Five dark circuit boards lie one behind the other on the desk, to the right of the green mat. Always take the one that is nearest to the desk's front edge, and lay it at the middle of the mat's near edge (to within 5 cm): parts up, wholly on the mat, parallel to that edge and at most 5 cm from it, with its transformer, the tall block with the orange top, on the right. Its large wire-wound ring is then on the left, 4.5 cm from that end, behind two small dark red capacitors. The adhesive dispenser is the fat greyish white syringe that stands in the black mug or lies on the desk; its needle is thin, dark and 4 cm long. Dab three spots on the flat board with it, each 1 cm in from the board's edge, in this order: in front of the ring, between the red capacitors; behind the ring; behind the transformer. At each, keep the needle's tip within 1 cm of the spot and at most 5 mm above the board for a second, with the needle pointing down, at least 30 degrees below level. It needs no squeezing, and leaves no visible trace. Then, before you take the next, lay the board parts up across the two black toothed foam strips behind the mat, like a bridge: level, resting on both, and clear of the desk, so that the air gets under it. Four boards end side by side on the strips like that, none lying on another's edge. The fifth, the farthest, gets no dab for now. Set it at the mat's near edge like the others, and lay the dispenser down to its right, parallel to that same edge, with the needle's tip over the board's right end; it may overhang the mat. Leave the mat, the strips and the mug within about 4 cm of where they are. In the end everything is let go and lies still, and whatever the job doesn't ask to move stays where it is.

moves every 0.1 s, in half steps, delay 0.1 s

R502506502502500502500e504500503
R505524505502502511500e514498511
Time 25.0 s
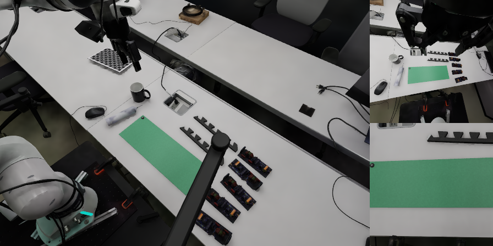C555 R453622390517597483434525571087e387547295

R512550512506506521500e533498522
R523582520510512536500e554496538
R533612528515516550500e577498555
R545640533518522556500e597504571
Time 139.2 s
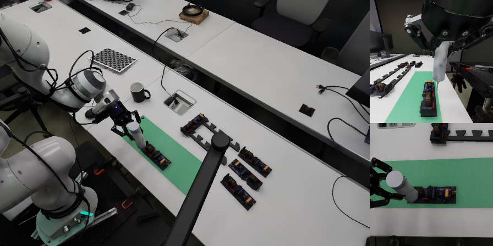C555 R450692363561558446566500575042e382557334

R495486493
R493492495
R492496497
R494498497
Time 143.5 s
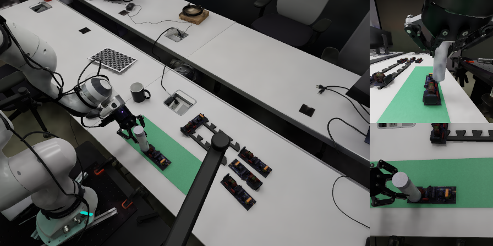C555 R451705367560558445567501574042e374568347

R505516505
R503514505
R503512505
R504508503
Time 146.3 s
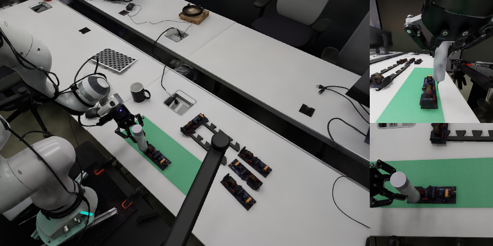C555 R450700365560558444566504575042e373565343

R507430507e532458449
R532444534e517484485
R553454554
R551464552495498495490
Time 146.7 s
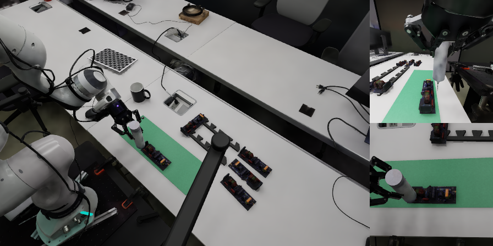C555 R449693365558560445567503574042e377559336

R562478562493498493490
R571492568494498491490
R562500560492498490490
R551520552491498492490
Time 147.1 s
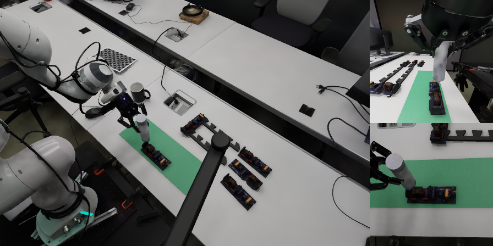C555 R456690373558561445567503574042e377561339

R542538546491496492490
R527552531493496495490
R519560520493496495490
R514546513493496495490
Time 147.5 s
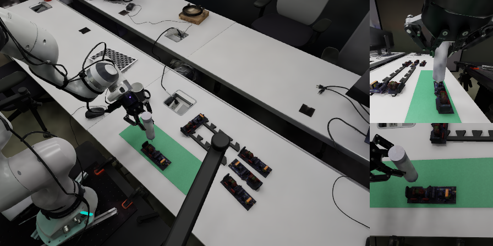C555 R460694377558560445568503574042e376566345

R511542508495496495490
R509538508495498495490
R509530508
R507530505
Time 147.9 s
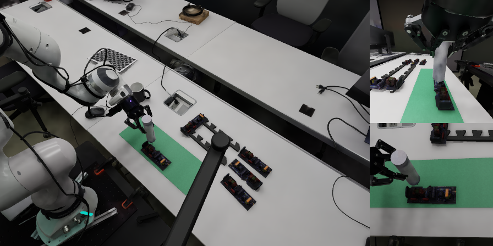C555 R459699376559558444567503574042e373570349

R509530506
R509526508
R509526506
R509526506
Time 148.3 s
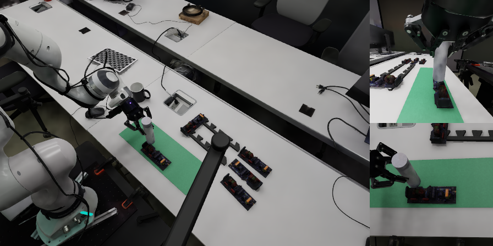C555 R458701375559558444567504574042e372572351

R509526506
R509524504
R509522504
R509520504
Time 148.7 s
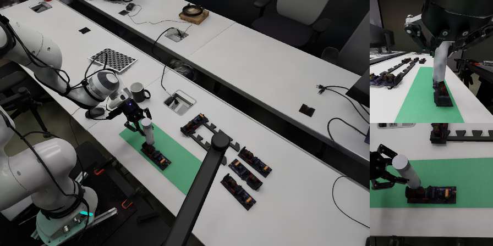C555 R458703375559558444566504575042e372573351

R509520506
R509520506
R509520504
R509518504
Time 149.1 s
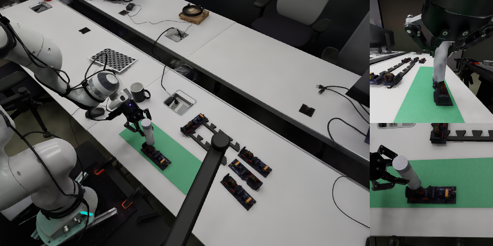C555 R458704375559558444566504575042e372573352

R509518504
R509516504
R511516506
R511516506
R511514506
R511512506
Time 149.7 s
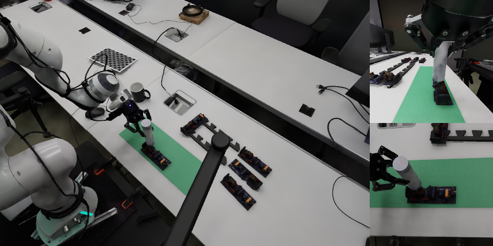C555 R458705375559558444567504575042e372574352

R509508506
R505504505
hold
hold
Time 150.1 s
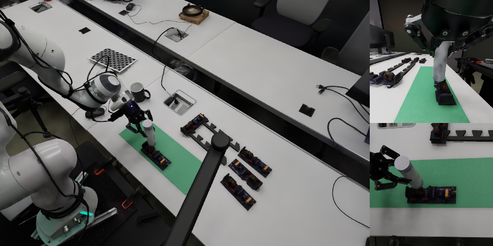C555 R459706376560556444567503574042e371576354

hold
R496498497
R496498497
R496498497
R496498497
R496498497
R496498497
R496498497
R496498497
R496498497
R496498497
R496498497
R496496497
R496498497
R499498496
R499498496
R499498496
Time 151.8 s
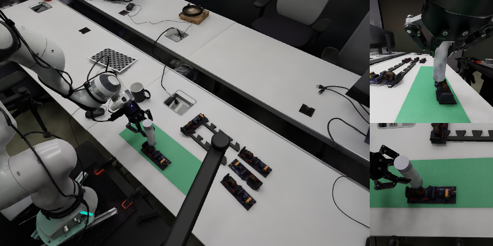C555 R459706376560557444567503574042e371576354

hold
hold
R502500500
R502502500
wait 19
R501502504
R501500504
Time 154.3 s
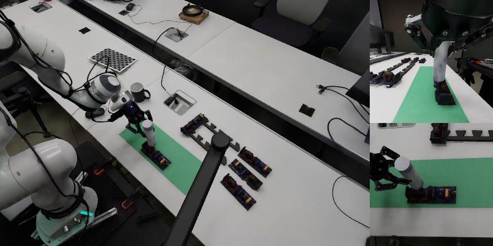C555 R459707375560557444567503574042e371576354

R501500504
R501500504
R501500504
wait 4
R502490498
R503480496
R513466498
R522454500502500500490
R532448492
R538448481
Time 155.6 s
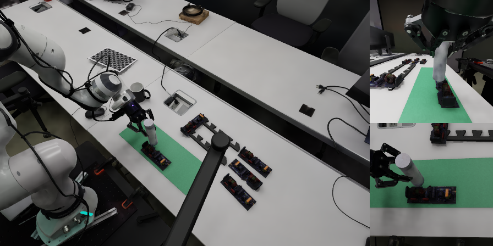C555 R462704376561556444567501574042e372576354

R546458462499498506490
R551470442499498508490
R553488432498498510490
R549502432500498510490
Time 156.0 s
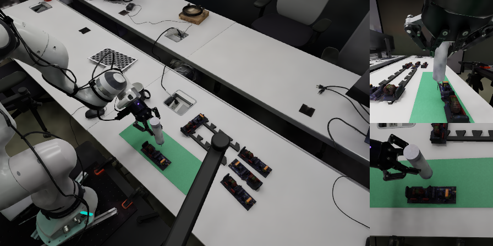C555 R470699373562555444567500574042e374574353

R532506447500498510490
R524510456500498510490
R519512465501496508490
R516512470499496508490
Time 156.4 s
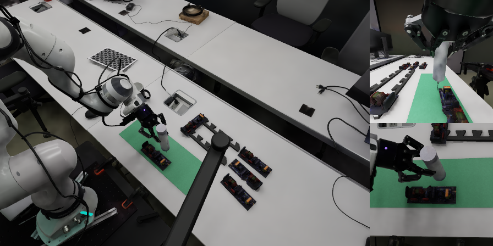C555 R477700365561556444568500574042e377573354

R511514472499496508490
R509514473499498506490
R506512479497496506490
R503512482
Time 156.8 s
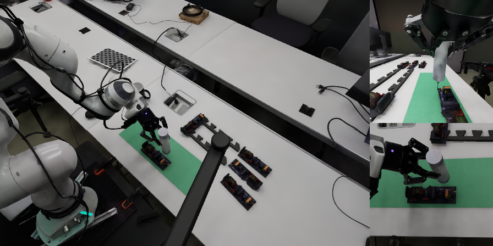C555 R478702363560557444568501574042e378574354

R499514486
R496514487
R496514487
R496512487
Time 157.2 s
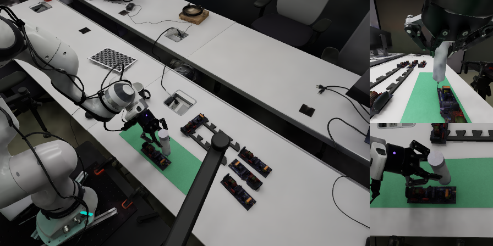C555 R478704362561557444567502574042e377575355

R498512487
R498510487
R498510487
R496510487
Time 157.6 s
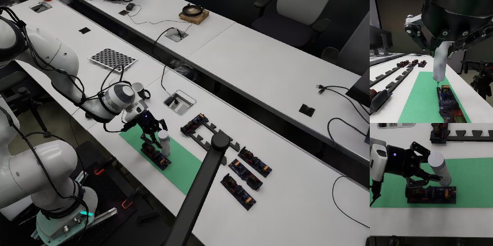C555 R478705361561556444566502575042e377575356

R496508487
R496508489
R496506489
R498506489
R498506489
R498504489
R498504491
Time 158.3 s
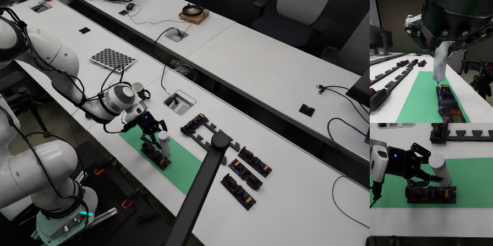C555 R478706360561557444566503575042e377576356

R497502495
hold
hold
hold
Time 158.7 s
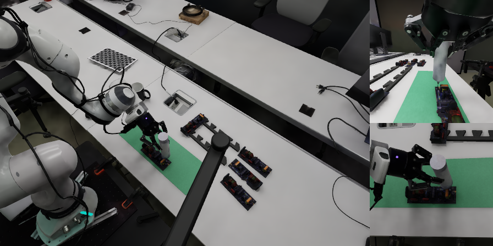C555 R478706359560557444566503575042e378576356

hold
hold
hold
hold
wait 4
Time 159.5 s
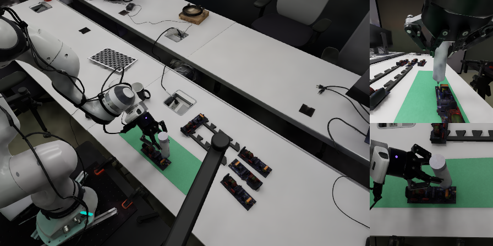C555 R477706360560557444566503575042e378575356

hold
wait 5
R506488503
R511476508
R516462515502502502490
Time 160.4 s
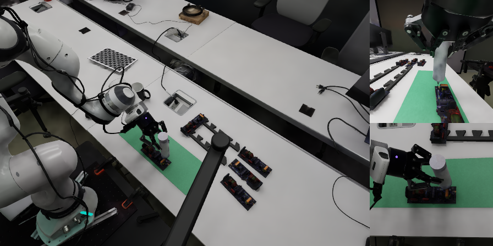C555 R477706360560558444566503575042e378574355

R521450520503502505490
R522448524510502512490
R520452526515500519490
R514466525523500529490
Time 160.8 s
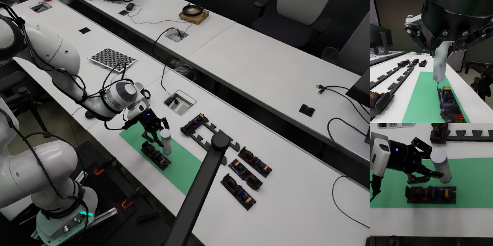C555 R480702362558561446566503575042e381571352

R508480524530500536490
R504496523537500541490
R500506520540500546490
R494512523540500546490
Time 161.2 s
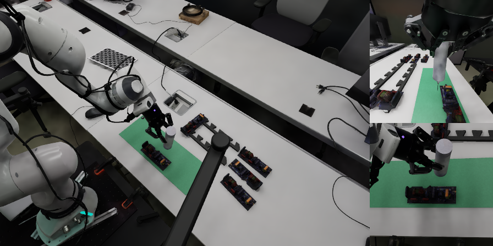C555 R483699365548575454566503575042e391562344

R489516526542500546490
R486522534543500544490
R485524538541498544490
R485528540541498542490
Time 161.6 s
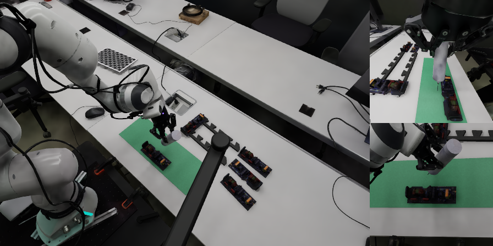C555 R483701367529591470566504575042e403557335

R487532540539498542490
R489536541540498540490
R490540541538498537490
R492544545536500537490
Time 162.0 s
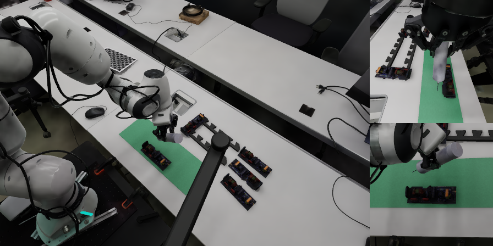C555 R481705371507599489565504576042e413556331

R491548547536500537490
R487558548534500539490
R483568548531500540490
R478578553531500542490
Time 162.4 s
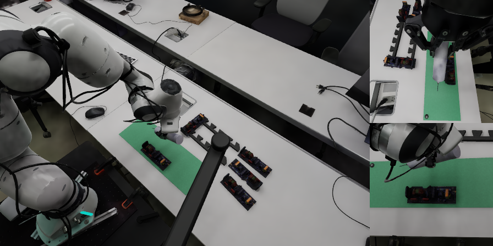C555 R479708377489599509563500577042e420558329

R473586556533500545490
R471592560533500545490
R469594559531502542490
R472598552526504537490
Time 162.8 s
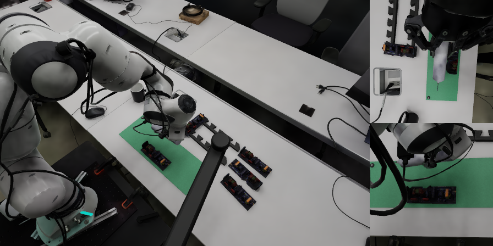C555 R475714383469592526562499578042e430563332

R475600546519504530490
R479600535512504523490
R483596527507504516490
R484582519502504513490
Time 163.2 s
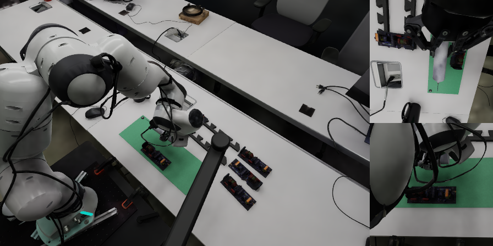C555 R473723388459584534561498579042e439571336

R485574516500506510490
R486566512501506508490
R486558510501506508490
R485558505499506508490
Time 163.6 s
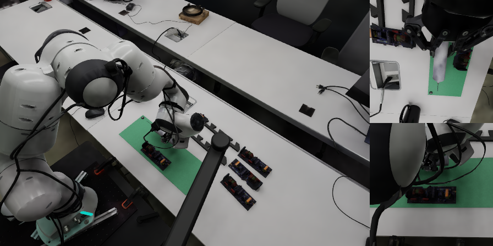C555 R473728390457583535561498579042e442575338

R485558503499508508490
R485560503499508508490
R483558503499508508490
R483556503499506506490
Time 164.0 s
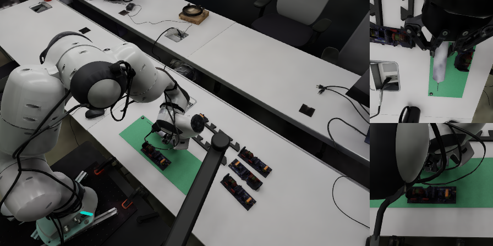C555 R473731390457583535561498579042e443577339

R483556503499506506490
R485552503499508506490
R486548501499508506490
R486546501497508506490
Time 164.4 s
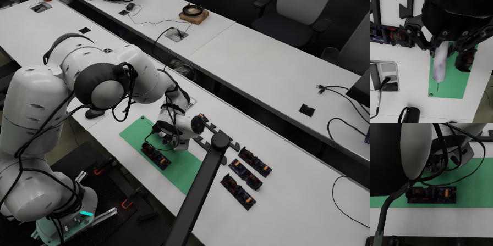C555 R473732390456583535561498579042e444579340

R486544499497508506490
R484544501497508506490
R484544501497508506490
R486542499497506506490
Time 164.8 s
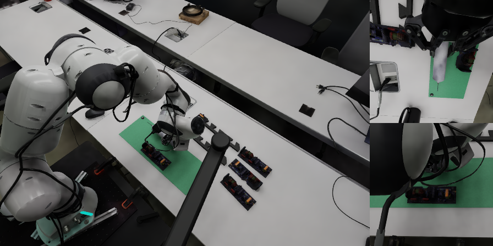C555 R473733390456582536562498579042e445579340

R490532498
R496520497
R502506500
R504496501
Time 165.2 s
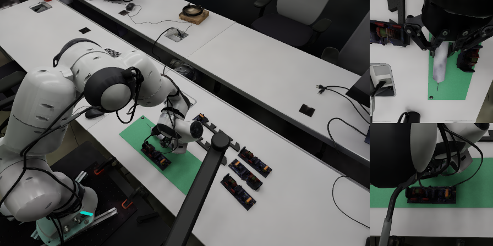C555 R471739390455582536563501577042e447583342

R504494501
R504494501500500498523
R504494501500500498523
R504494501500500498523
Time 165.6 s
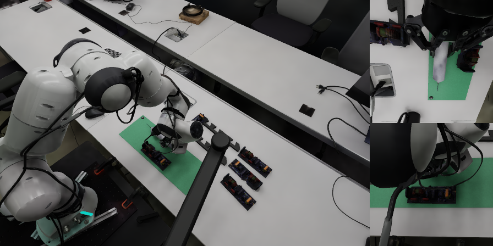C555 R471739390455582536564501577046e447583342

R502496498498498498516
R497498495498498498507
R497498493
R495498493
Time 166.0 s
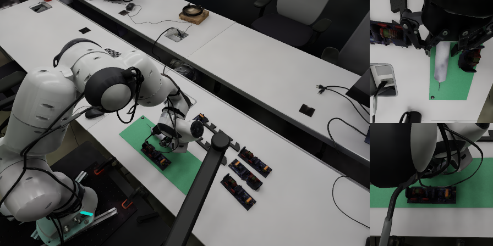C555 R472738391455582537564500577065e447583342

R495498493
R495498495
R493498495
R495498495
R495496495
R497474495
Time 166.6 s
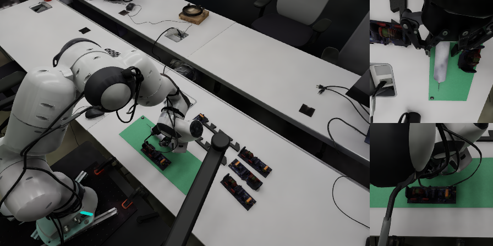C555 R472739391456582536563500578065e446583342

R499450494
R494434489495502495505
R487424483491502492505
R472432473482504485500
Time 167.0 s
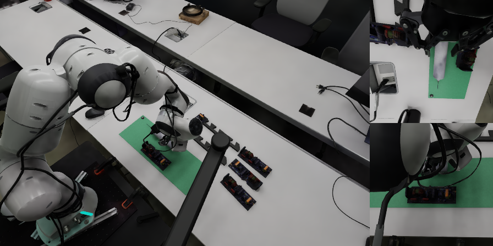C555 R472734390457583536563499578069e443579341

R460444462476506477500
R449462454469506470500
R443474447465508467500
R443480445466508465500
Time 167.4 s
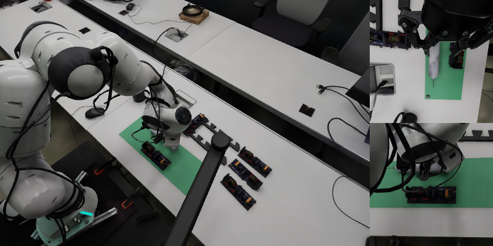C555 R467727386469591527564499577071e433570340

R449482448469508468500
R463484459476506475500
R472486466481506480500
R481486472485508483500
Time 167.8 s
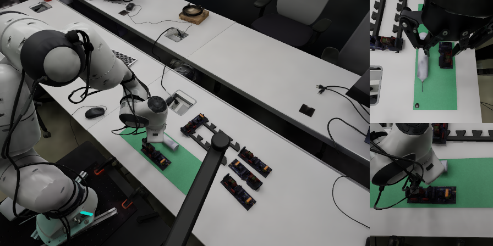C555 R459726379485598513565500576071e421564340

R486488475486508485500
R487490479488506488500
R492492488491506492500
R493492493493504493500
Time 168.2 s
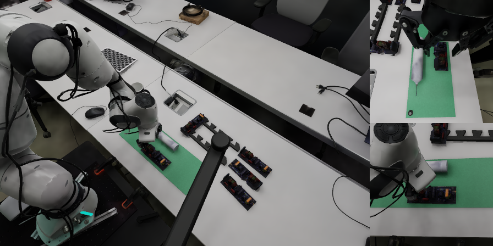C555 R456725375493600506566500575071e416562341

R493492493493506493500
R494492491492506490500
R489492492492504490500
R492492497493504493500
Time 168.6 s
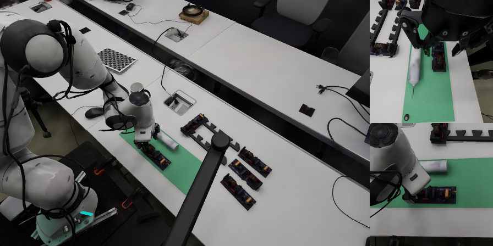C555 R455725373498600501567500574071e412562341

R496494501497504495500
R502494502
R506494503
R508494503
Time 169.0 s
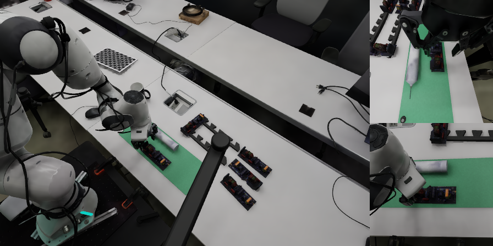C555 R454724372501600499567500574071e409562342

R507494505
R503494507
R501496506
R497500506
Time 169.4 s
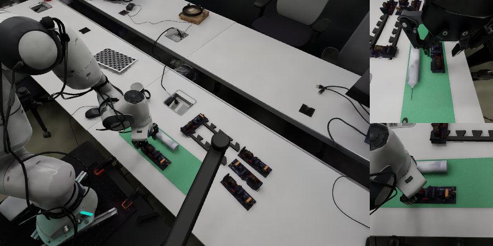C555 R455724372501600499568499573071e409561342

R497502504
R496502501
R496502501
R498502502
hold
